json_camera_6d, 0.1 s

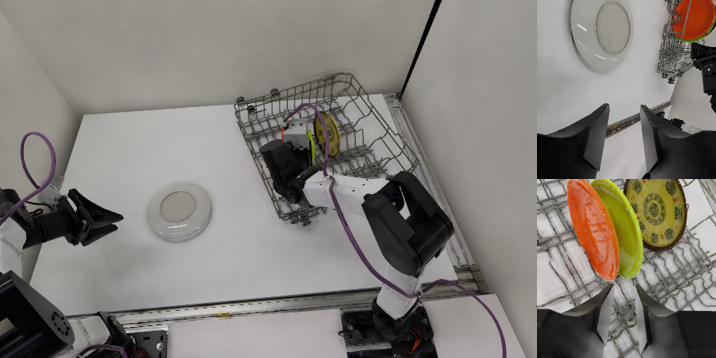R 98 -52 903, 29 -51 81, 95 2 -32, 25. L -365 99 761, 54 -20 82, 53 -67 -51, 39. Camera 846, -2 -56 -83
{"right": {"position": [0.098, -0.052, 0.903], "rotation": [-0.146, -0.862, -0.486, 0.947, 0.020, -0.321], "gripper": 0.025}, "left": {"position": [-0.365, 0.099, 0.761], "rotation": [-0.654, -0.713, 0.254, 0.532, -0.672, -0.515], "gripper": 0.039}}

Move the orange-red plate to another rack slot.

{"right": {"position": [0.089, -0.051, 0.898], "rotation": [-0.144, -0.857, -0.495, 0.938, 0.041, -0.343], "gripper": 0.026}, "left": {"position": [-0.365, 0.099, 0.761], "rotation": [-0.654, -0.713, 0.254, 0.532, -0.672, -0.515], "gripper": 0.040}}
